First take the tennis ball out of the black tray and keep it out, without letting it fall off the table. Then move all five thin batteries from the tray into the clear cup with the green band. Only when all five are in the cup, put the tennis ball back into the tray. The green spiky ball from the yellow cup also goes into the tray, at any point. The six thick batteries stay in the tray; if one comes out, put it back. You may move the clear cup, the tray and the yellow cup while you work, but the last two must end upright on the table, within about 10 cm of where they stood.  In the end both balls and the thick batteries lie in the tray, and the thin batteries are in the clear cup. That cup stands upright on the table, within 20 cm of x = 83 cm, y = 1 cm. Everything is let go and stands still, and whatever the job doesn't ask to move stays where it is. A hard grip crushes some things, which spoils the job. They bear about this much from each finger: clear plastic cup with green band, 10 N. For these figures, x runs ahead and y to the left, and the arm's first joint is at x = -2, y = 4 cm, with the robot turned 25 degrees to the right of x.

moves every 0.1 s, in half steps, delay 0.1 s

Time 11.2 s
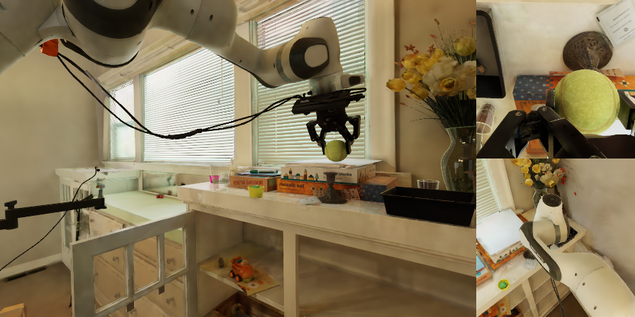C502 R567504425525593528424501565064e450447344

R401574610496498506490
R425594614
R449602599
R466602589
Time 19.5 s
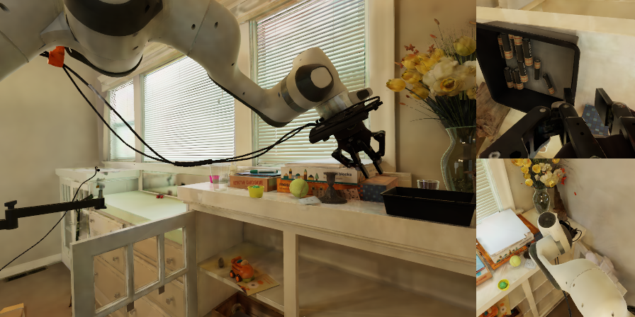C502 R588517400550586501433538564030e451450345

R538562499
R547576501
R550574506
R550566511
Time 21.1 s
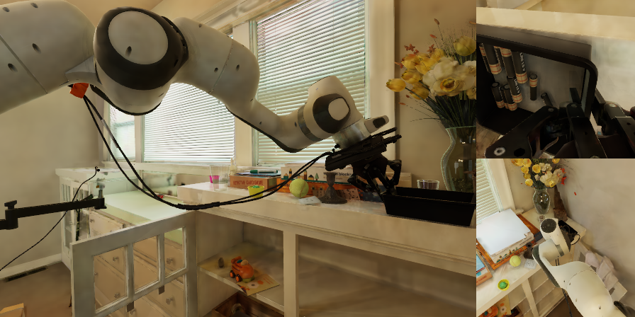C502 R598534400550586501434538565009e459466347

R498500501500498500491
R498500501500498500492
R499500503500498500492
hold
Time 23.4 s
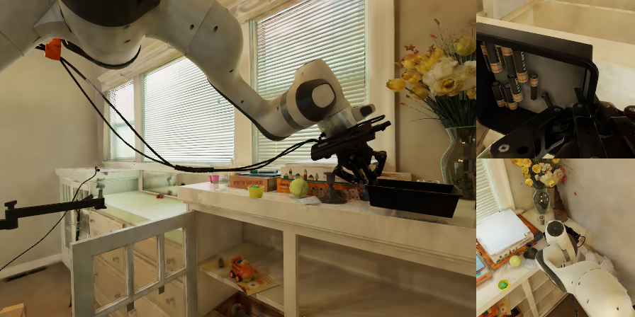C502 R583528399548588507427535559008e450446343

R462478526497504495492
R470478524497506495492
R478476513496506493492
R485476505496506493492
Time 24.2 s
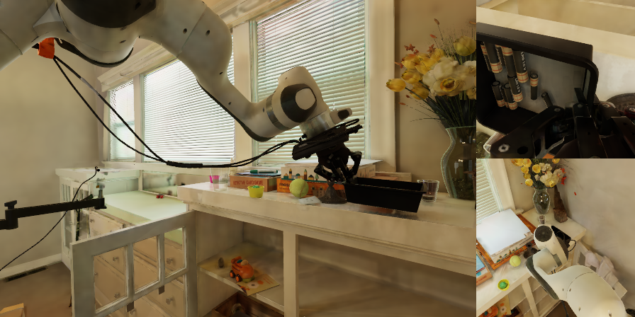C502 R577528409548588508427535558008e447444345

R499476476496506496492
R499476476496506496492
R498478479496506496492
R496486487498504496492
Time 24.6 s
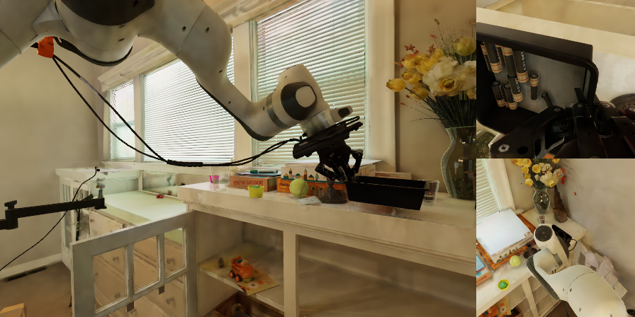C502 R578526407549587506428537559008e446443345

R495494494
R495500498
hold
R504504503
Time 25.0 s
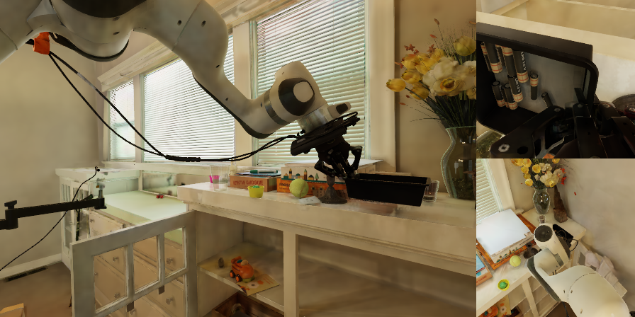C502 R576525405550587505429537560008e445442345

R506502504
R506500504
R506500504
R506500504
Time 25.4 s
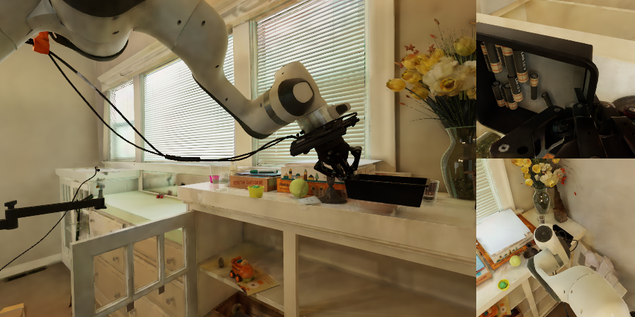C502 R576525405550587505429537560008e445441345

R505502502
R504502503
R504502503
R503504501
R503504501
R503504501
hold
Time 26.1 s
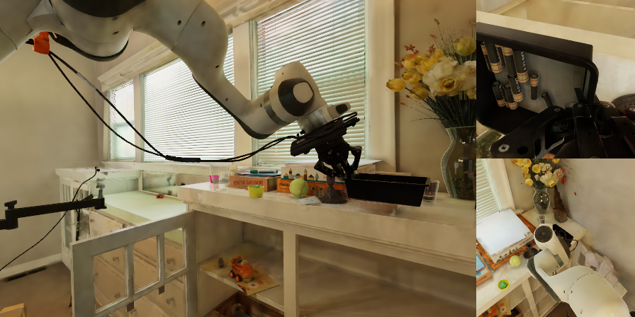C502 R576525406550586505429537560008e445442345

hold
hold
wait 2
R506496499476500474492
R510494497454500449492
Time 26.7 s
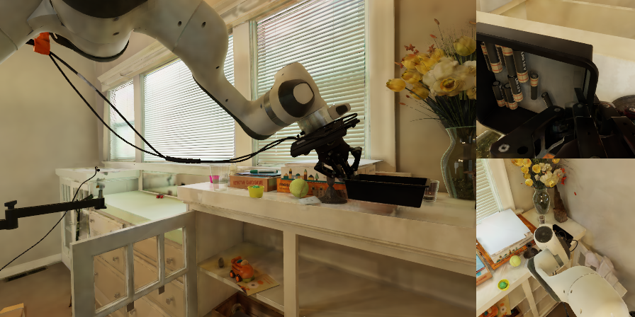C502 R578524404556583499432547557008e443442348

R502498504461500454492
R487506515478500475492
R488506508514502515492
R498498492539502546492
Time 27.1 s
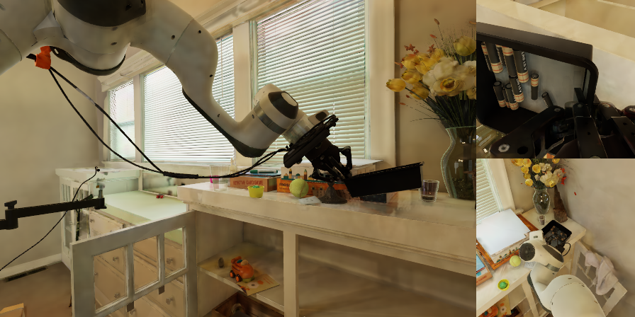C502 R577527408564577493437557553008e442443351

R504490482537502542492
R506480481523498529492
R494482496510498515492
R479494515504496513492
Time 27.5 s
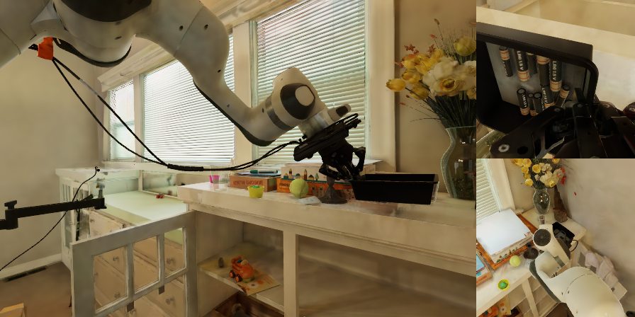C502 R581525403555583502433543560008e445443346

R472500521502496513492
R476500514501498511492
R487496504501498506492
R496494496
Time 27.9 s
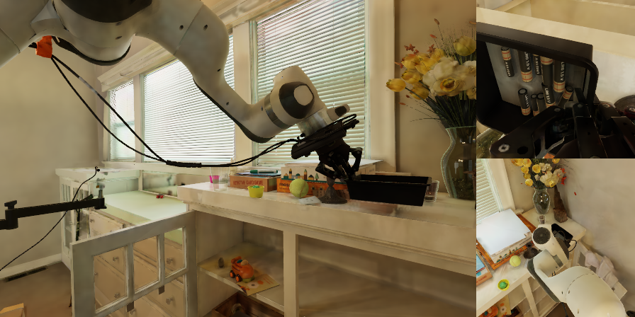C502 R577525407552585504430540559008e445443346

R498494492
R501498493
hold
hold
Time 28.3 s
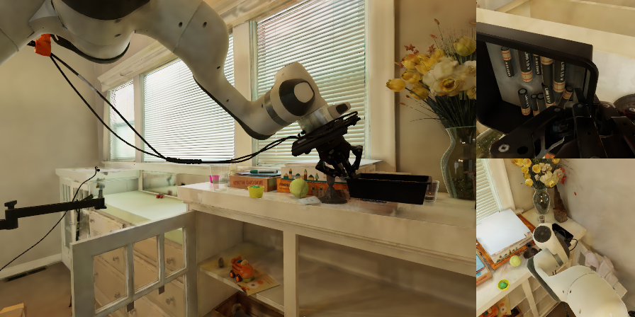C502 R578524405551586504430539559008e445442345

R496504502
R496504502
hold
hold
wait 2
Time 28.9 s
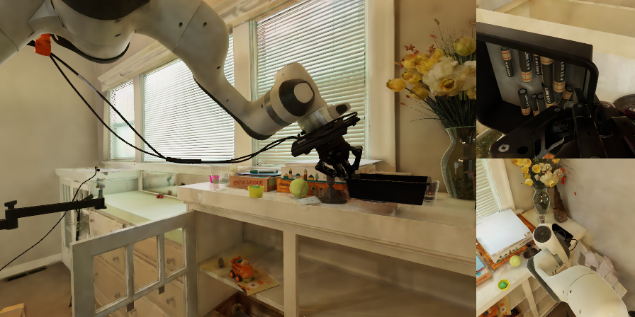C502 R577525406551586504429539559008e445442345

hold
hold
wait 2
R498490501523502529492
R495484503548502556492
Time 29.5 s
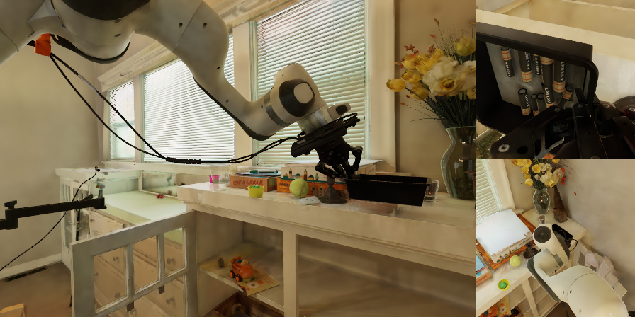C502 R576526406548587506429535561008e446442343

R501480497542498548492
R518476496527498527492
R523500502488498481492
R513526516457498450492
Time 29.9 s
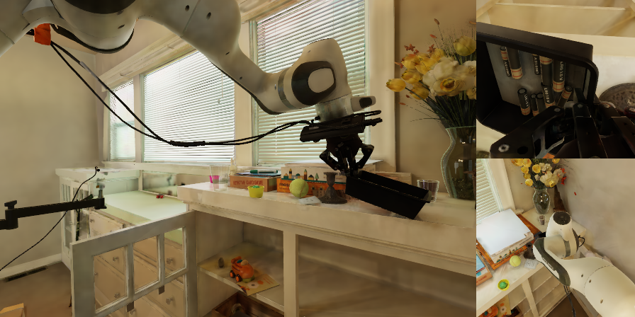C502 R576521402533593519425513565008e449442339

R505530524461498453492
R492522524476500470492
R498506505491500487492
R513492482496502491492
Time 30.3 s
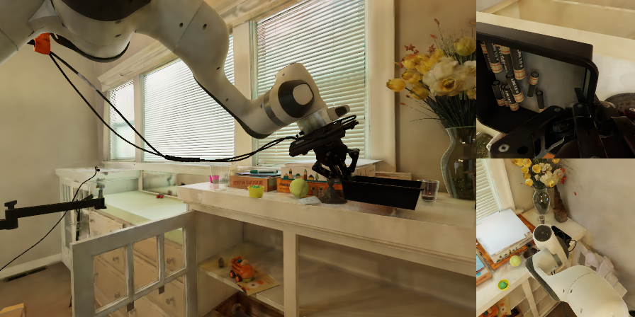C502 R574527408548588506427536559008e445442345

R519488475496504493492
R515490481496502493492
R507496492
hold
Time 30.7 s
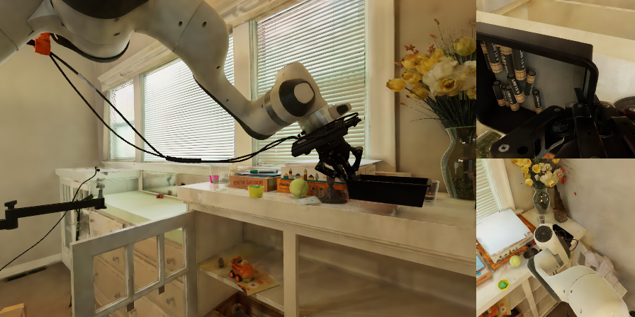C502 R577525405551586504429539559008e445442345

R496502506
R496502506
R498500505
hold
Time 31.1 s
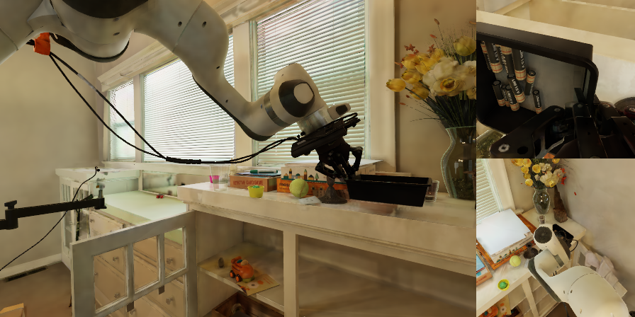C502 R577525405551586504429539559008e445442345

hold
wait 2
R504498498480500479492
R505494497462500456492
R499498503468500462492
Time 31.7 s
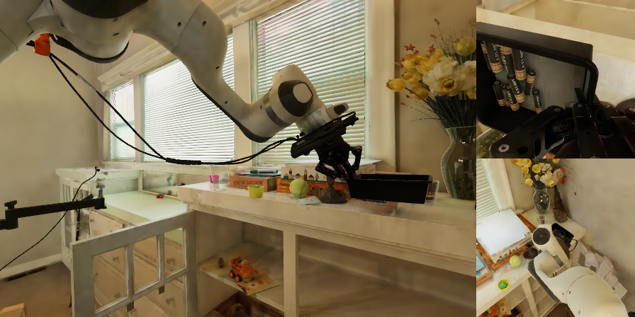C502 R578524404561579495435554554008e442442348

R491506513482500478492
R496510509513500513492
R508506498535500538492
R513502491532498538492
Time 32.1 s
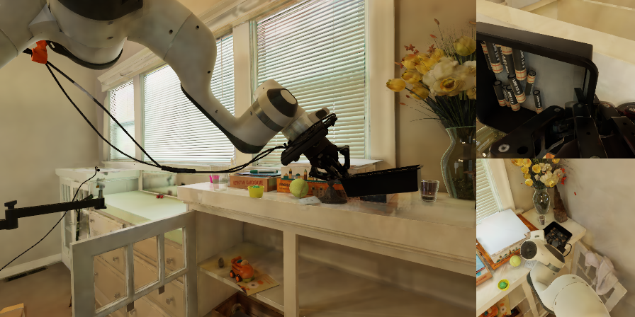C502 R575526407560580497435551557008e440441350

R517492489519496524492
R507492501506496513492
R495502516503496510492
R491506522503496510492
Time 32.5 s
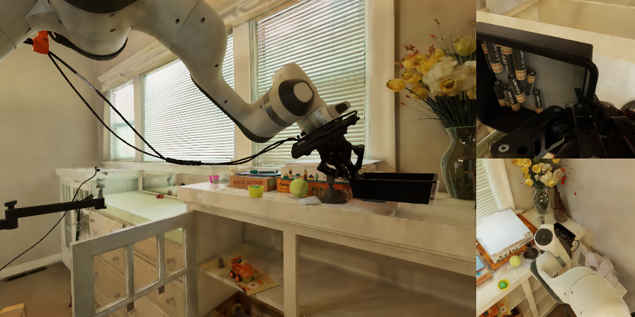C502 R578524403554584503432542560008e444441345

R493506517500496509492
R502502508501496506492
R509502500
R512504496
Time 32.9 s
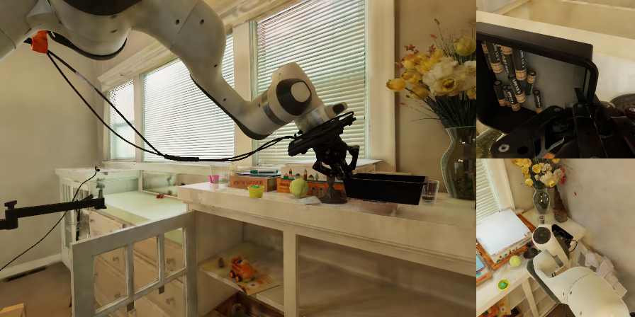C502 R576524406551586504429539559008e444441345

R510506497
R505508502
R501506506
R500502504
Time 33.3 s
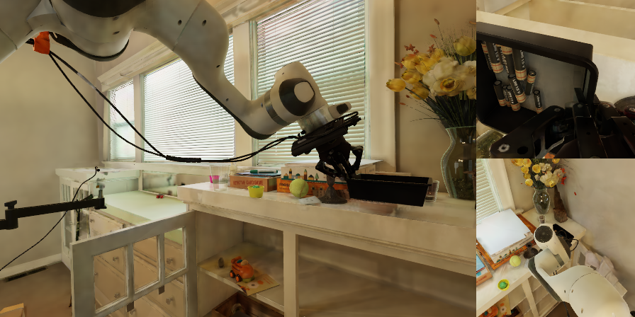C502 R577525405551586504429539559008e445442345

hold
R500496500
hold
hold
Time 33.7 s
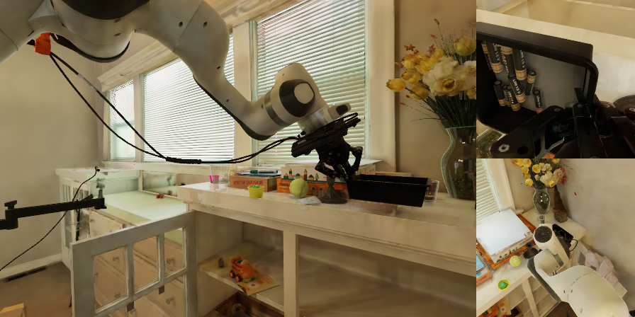C502 R577525406551586505429539559008e445442346

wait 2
R498498496478502475492
R500496496457502450492
R496498500463502454492
R487504511480500470492
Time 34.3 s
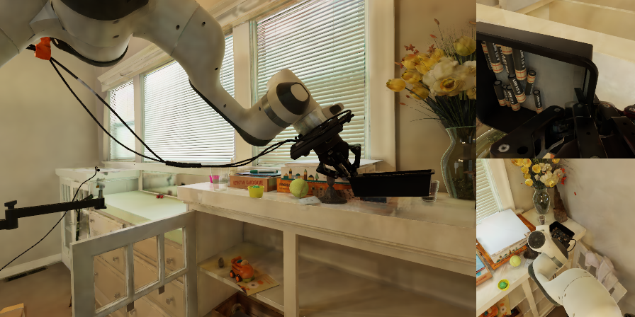C502 R578524405564577491437558552008e443442349

R489506505513498509492
R502500490538500539492
R506494481536500536492
R510482479521498521492
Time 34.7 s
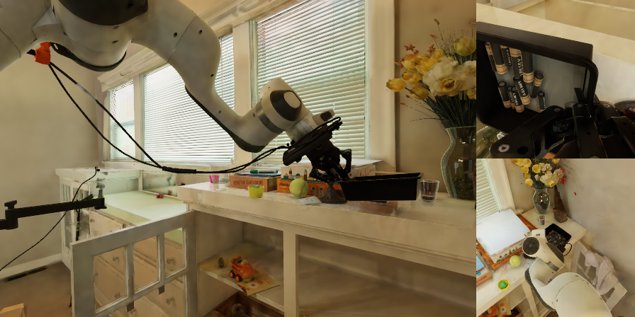C502 R577527407555584500432544558008e442443350

R500484491508498507492
R485494510503498505492
R480500514
R484498508
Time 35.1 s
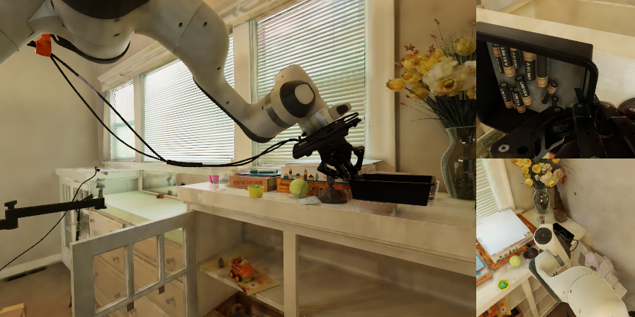C502 R577525406553585504430540560008e445442345

R491496500
R496494493
R498496492
R499498494
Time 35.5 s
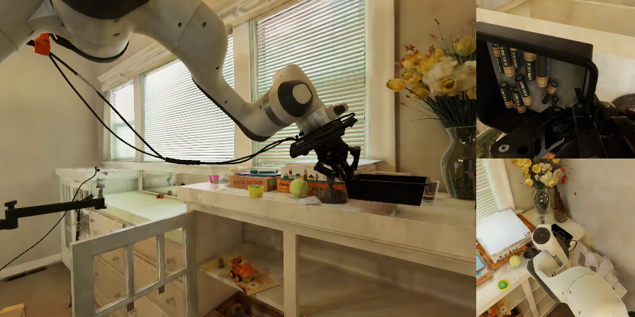C502 R577524406552585504430540559008e445442345

R499502494
R498504496
R499504498
R497504499
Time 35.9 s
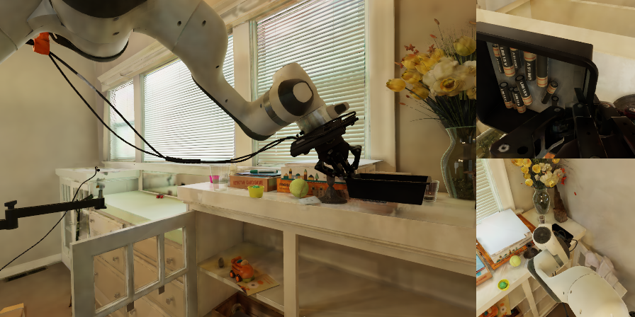C502 R577524405552585504430540559008e445442345

hold
hold
hold
hold
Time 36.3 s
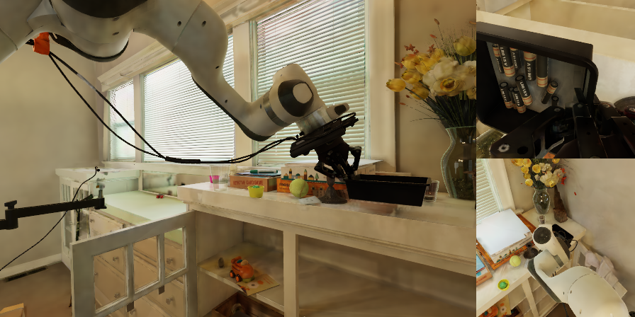C502 R577525405552586503430540559008e445442345

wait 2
R503510505
R504522509
R508534512501498502492
R512544514
R513548513
R517548512
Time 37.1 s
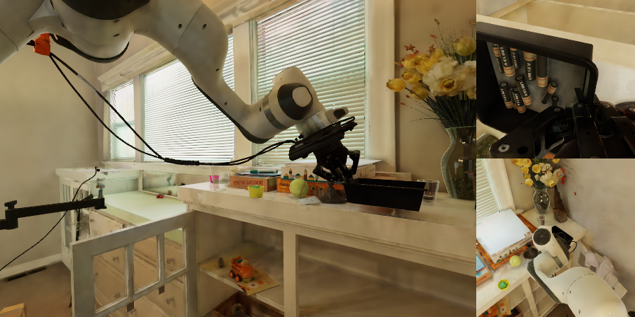C502 R575529406550587503429539559008e445443346

R519540511
R519532511
R518520509
R518512509
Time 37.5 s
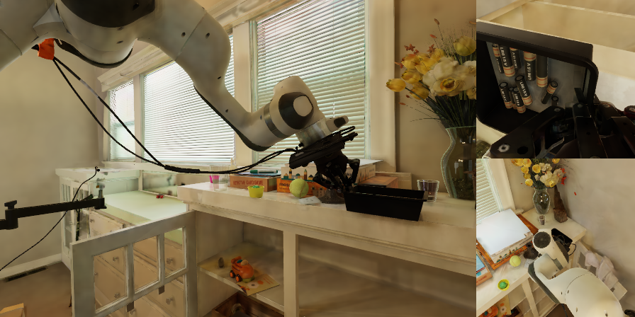C502 R576533406550587504428539558008e446444346

R517512507
R517512507
R517512507
R517512507
R517512507503500496527
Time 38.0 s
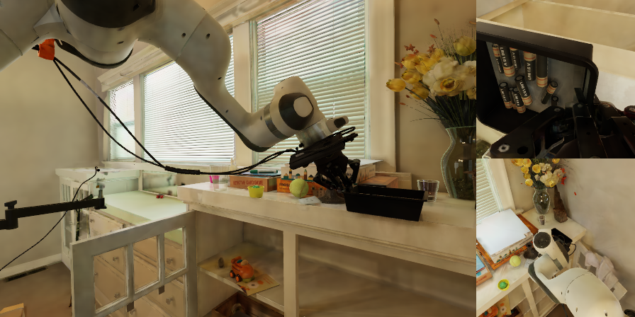C502 R576533406550586504429539558008e447445346

R514510506501502497527
R509506504501502497526
R504506503500502500517
R500504500500502500508
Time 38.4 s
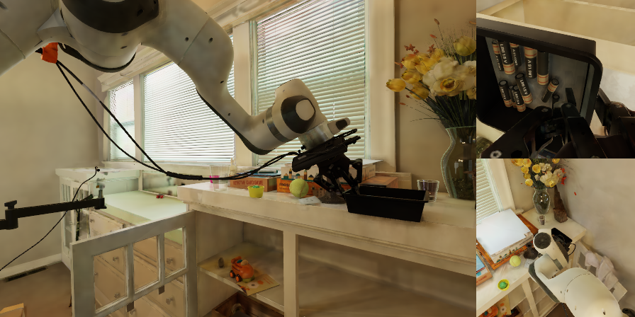C502 R578534407551586505429539558035e447446347

R499504498
R496502497
R496500497
R496500497
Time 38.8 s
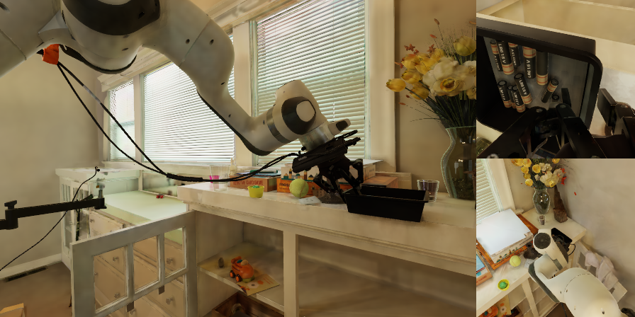C502 R578535407551586505429539559035e448447347

R496500497
R496500497
R496500497
R496500497
R496500497
R496500497
R496500497
R496500497
R496500497
R496500497
R496500497
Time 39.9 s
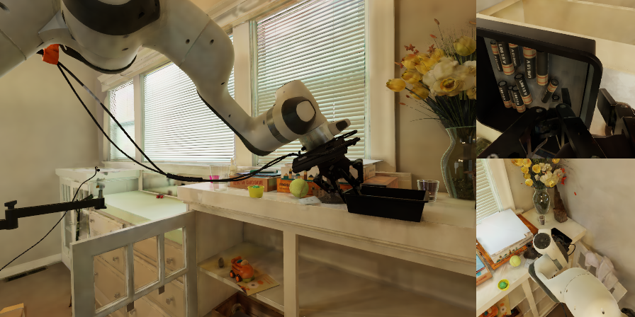C502 R578535407551586505429539559035e448446347

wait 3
R497496499
R497496499
R497496499
hold
hold
R487480497
R476462496
R462432495
